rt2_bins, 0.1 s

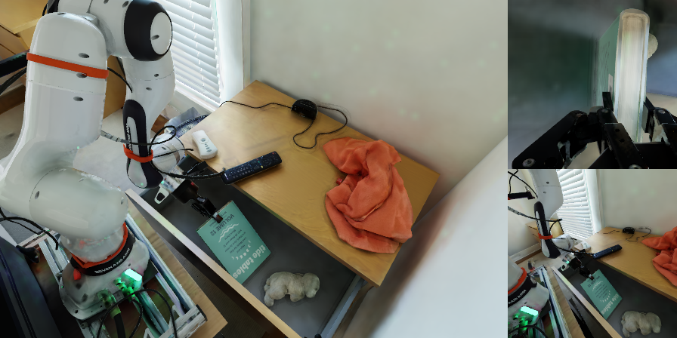R 287 -25 -83, 24 -79 -57, 7 -57 82, 26. Camera 72 -433 807, 40 43 -80, 74 -67 1

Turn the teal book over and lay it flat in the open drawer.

0 128 128 125 129 128 128 234
